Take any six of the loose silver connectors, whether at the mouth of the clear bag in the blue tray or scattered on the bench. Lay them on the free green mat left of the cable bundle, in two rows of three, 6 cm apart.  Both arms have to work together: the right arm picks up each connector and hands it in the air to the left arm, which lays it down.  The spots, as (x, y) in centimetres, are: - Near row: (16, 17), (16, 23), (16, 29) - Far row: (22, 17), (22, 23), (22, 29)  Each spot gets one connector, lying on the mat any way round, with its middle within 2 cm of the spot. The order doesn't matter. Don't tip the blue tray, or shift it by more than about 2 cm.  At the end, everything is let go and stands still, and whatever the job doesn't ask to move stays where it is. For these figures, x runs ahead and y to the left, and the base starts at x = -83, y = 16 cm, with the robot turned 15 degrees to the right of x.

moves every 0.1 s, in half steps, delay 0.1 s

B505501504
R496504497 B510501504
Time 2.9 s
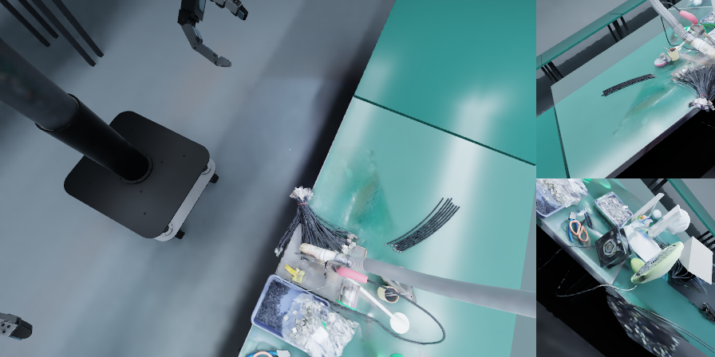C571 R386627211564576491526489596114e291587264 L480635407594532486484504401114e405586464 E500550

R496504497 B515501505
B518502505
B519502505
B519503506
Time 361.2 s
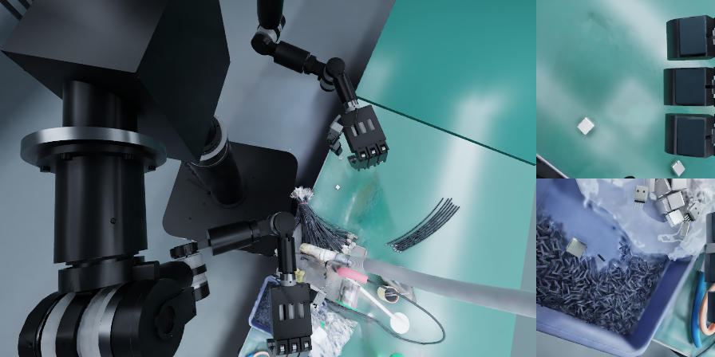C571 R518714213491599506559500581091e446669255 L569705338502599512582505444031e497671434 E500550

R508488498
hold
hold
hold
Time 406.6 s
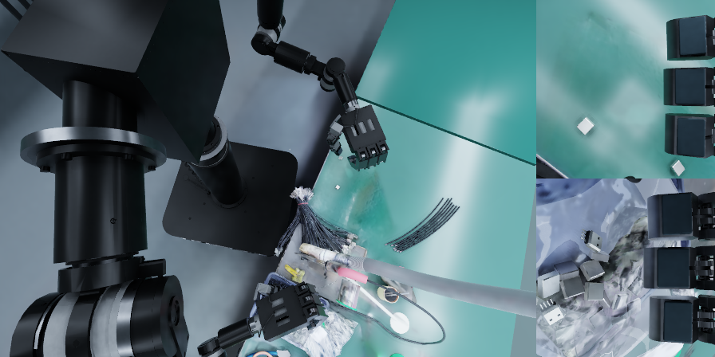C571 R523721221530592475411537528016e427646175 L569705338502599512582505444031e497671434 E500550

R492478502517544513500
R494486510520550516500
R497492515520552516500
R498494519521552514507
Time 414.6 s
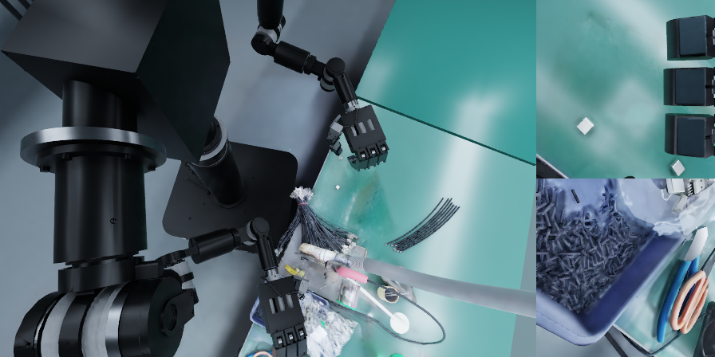C571 R511722209483596479539526588111e438670250 L569705338502599512582505444031e497671434 E500550

R499498496
R499498496496500501500
R499498496
hold
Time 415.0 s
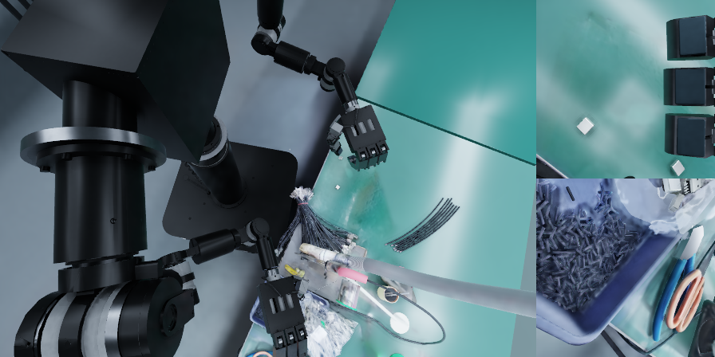C571 R511722208483596477539528588111e438670250 L569705338502599512582505444031e497671434 E500550

hold
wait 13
R500494500
R500488500
R505482503503502497487
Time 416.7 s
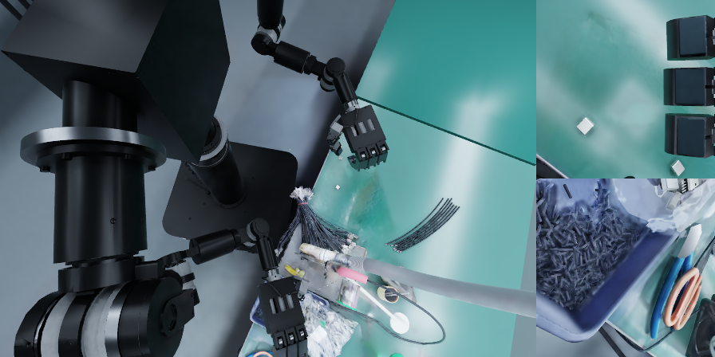C571 R511721208482596477539528588111e438670250 L569705338502599512582505444031e497671434 E500550

R507478505505502497487
R522488516516508490477
R534498525530514485475
R539504530535516482476
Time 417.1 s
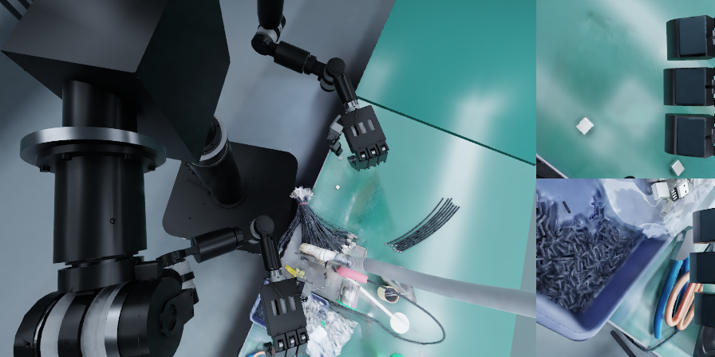C571 R514718210486598487544518588070e439670251 L569705338502599512582505444031e497671434 E500550

R541506530537518480471
R527506521530514485489
R512508510522510489485
R503506503513506493500
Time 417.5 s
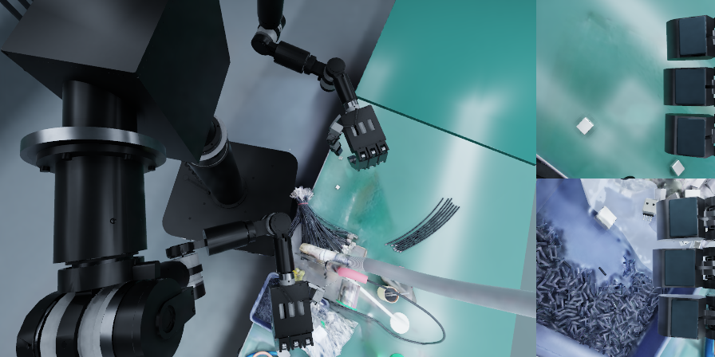C571 R521719215498599511555492583027e444669256 L569705338502599512582505444031e497671434 E500550

hold
hold
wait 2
R493508504495502505500
R485516505490504510500
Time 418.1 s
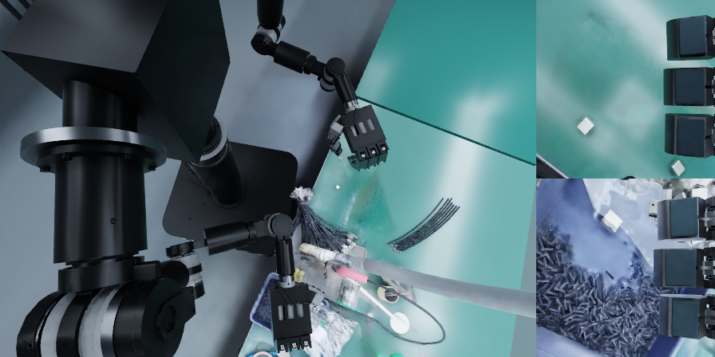C571 R521720215499599514556489582027e444668256 L569705338502599512582505444031e497671434 E500550

R481524506490504510500
R483528506490504510500
R491524504493502508500
R498518502
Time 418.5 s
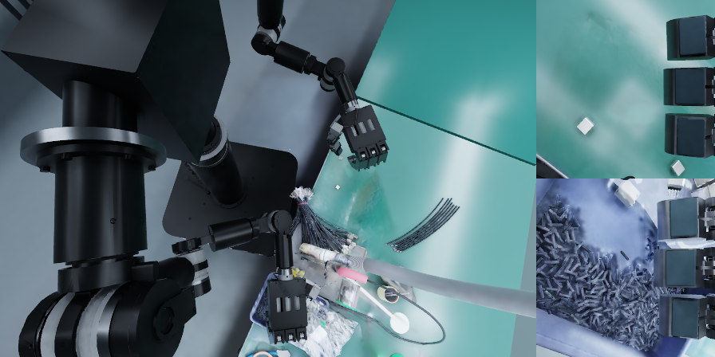C571 R517725216492599507559499581027e448668258 L569705338502599512582505444031e497671434 E500550

R500514500
R500512500
R500508500
R500506500
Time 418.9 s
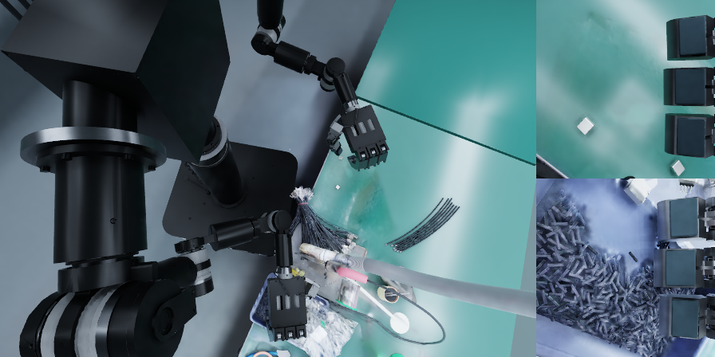C571 R517728217491599507559500581027e449668258 L569705338502599512582505444031e497671434 E500550

hold
hold
hold
hold
